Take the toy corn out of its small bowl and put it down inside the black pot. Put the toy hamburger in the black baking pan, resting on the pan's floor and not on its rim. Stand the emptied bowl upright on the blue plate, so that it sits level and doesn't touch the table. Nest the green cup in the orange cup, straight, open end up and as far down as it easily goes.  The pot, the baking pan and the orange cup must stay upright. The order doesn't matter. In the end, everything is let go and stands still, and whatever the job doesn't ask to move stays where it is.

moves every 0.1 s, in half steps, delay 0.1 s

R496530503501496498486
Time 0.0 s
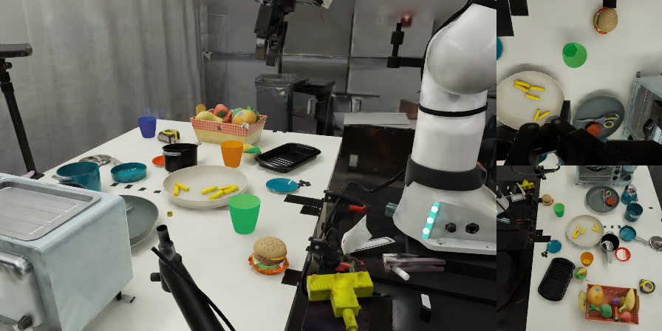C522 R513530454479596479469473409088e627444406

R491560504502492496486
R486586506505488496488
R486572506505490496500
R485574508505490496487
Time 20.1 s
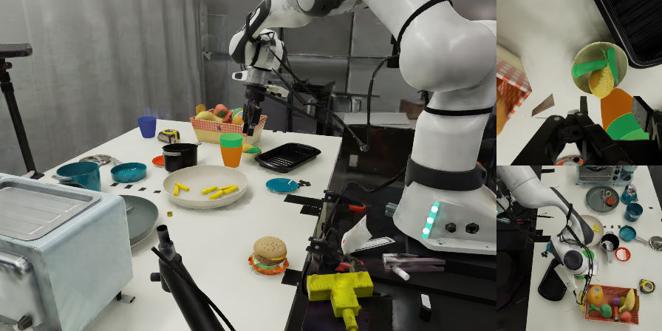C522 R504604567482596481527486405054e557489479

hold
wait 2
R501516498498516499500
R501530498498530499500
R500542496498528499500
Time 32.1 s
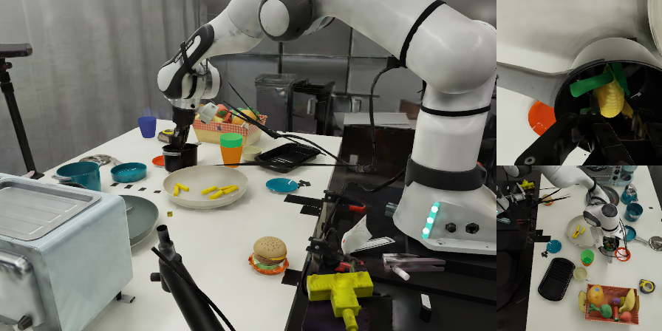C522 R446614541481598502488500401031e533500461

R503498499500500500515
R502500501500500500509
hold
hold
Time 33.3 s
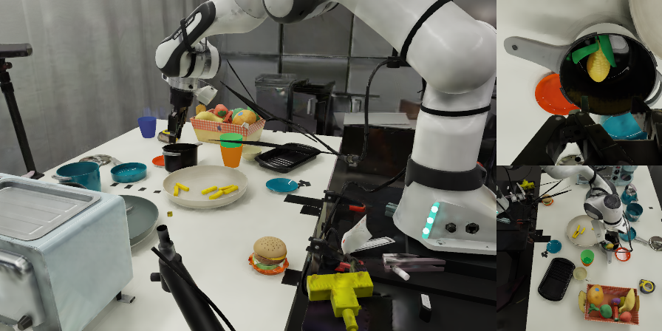C522 R445600541479598501488499401052e534491460

R561486417501514489505
R564486418503516490505
R570486412503518490500
R560484427502516492500
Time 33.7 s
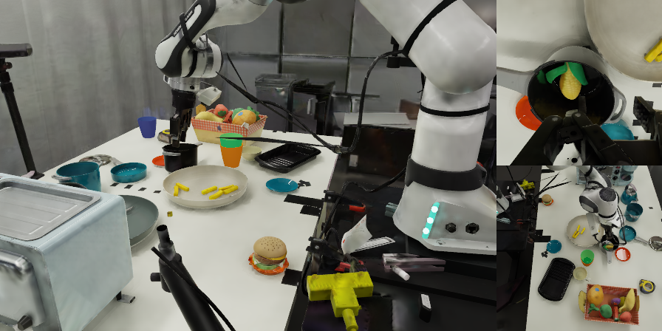C522 R451600528485599498483496402057e535481453

R562484424502516492505
R565486421502516492505
R569488414503518490500
R559486429504514493500
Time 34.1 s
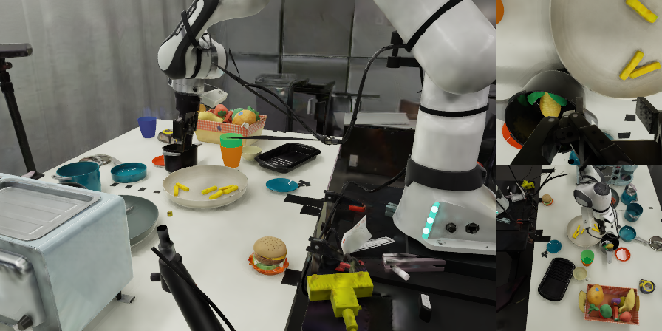C522 R457600517489599497476494403062e537474447

R558486426505514494506
R562488424505516494506
R568490416505518491500
R558488431504514493500
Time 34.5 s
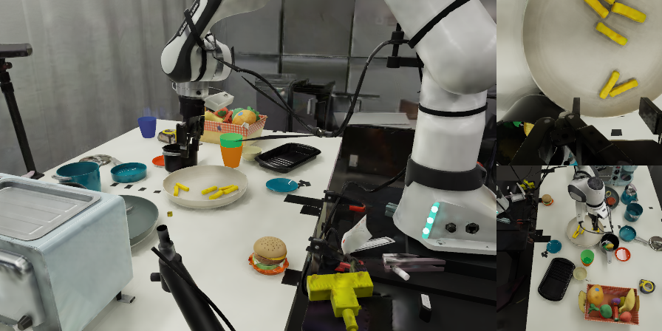C522 R463600506492600496470493405068e538468442

R557488428504514493505
R560488427505514494505
R564490418505516491500
R556488434505512494500
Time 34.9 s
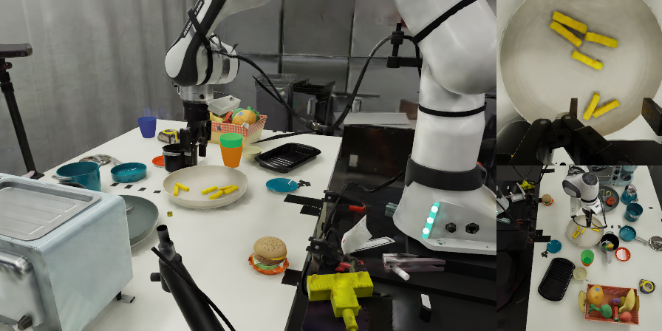C522 R469601495496600494464493407073e540464437

R555488432505514494505
R559490429505514494505
R563492420504516493500
R553490435505512494500
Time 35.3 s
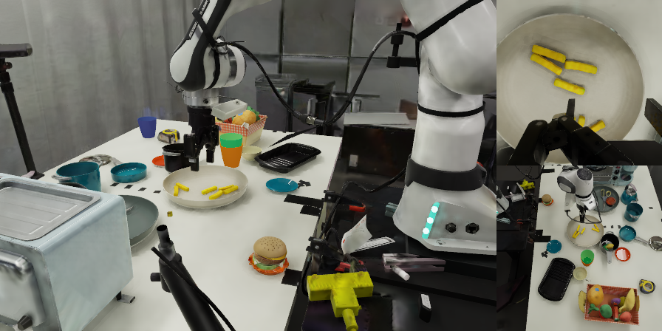C522 R475602485499600493459493409078e543460433

R553490433505514494505
R556490430505514496505
R561492421505516496500
R553490437505512496500
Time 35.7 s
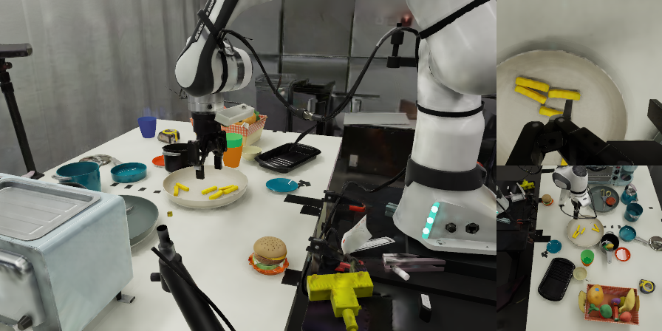C522 R480604474503600491453494412083e545457429

R552490434505512496505
R553492431505514496505
R558494422505516496500
R550492438506512496500
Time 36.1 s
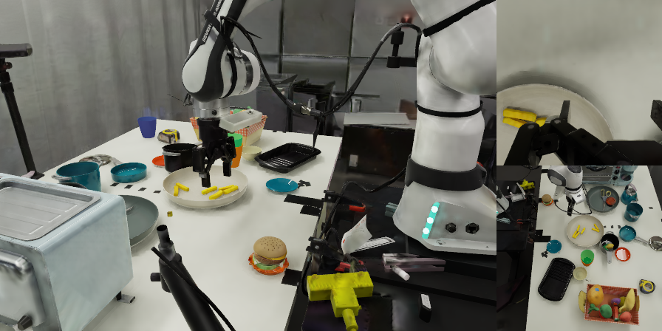C522 R486605463506599489448494415088e548454425

R550490433505512496500
R552490430505514496500
R557492424505516496500
R547492439504512497500
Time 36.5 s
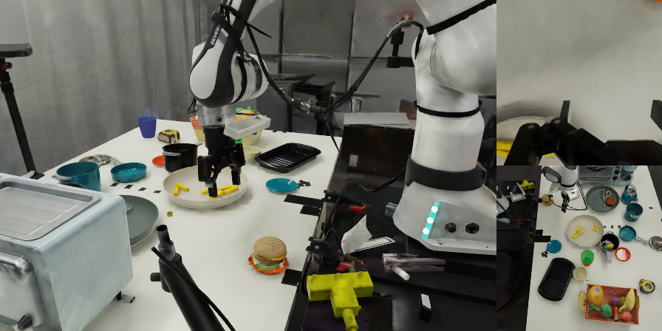C522 R491606454509599488443495418088e550452422

R549492435504512497500
R550492429503514499500
R554494417501516498500
R545492431503514499500
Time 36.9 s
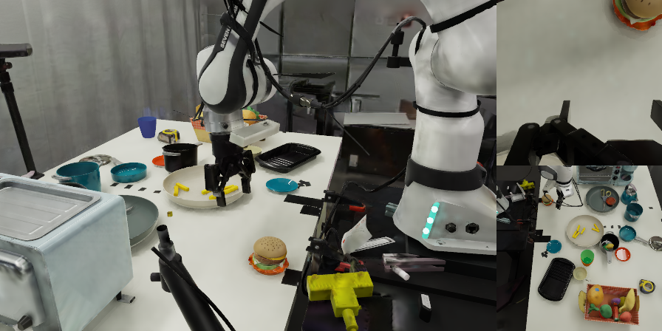C522 R498607443513598487438497421088e552450419

R544492428503514499500
R545492424501516498500
R548492419501518498500
R542492432502514501500
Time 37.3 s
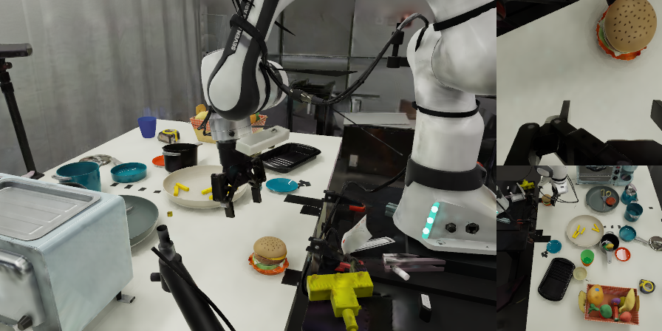C522 R503608434516598485435499424088e554448417

R538490439502514501500
R535488448502512501500
R533488454501512503500
R529488461503512504500
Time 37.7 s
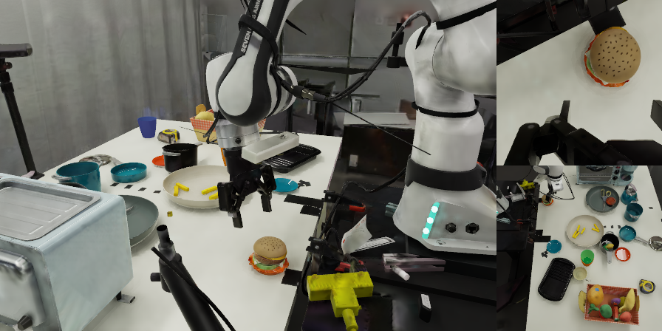C522 R508608424518597483431500428088e557447415

R524488465503510504500
R522488471503510504500
R520488474503508504500
R519490476503508504500
